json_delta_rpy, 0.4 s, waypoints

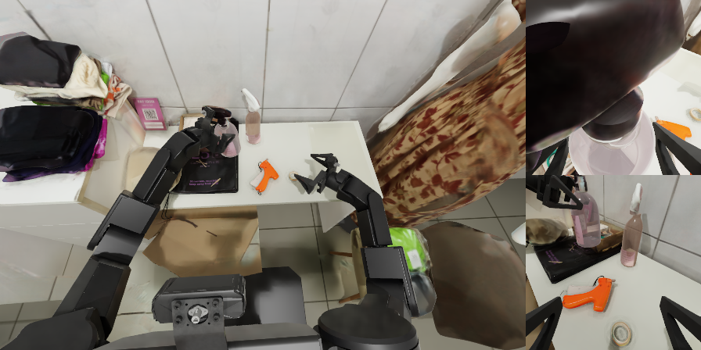R 464 -242 165, 65 73 -21, 75 -66 2, 99. L 595 35 207, 64 -62 -45, -69 -72 1, 77. Camera 108 -59 816, 45 -5 -89, -5 -100 2

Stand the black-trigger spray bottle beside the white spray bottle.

{"right": {"position": {"x": 46.3, "y": 73.4, "z": -1.2}, "rotation": {"roll": 0.6, "pitch": 0.0, "yaw": 5.7}}, "left": {"position": {"x": -21.4, "y": -94.3, "z": 5.8}, "rotation": {"roll": -0.3, "pitch": -1.2, "yaw": -21.8}, "grip": 0.36}}
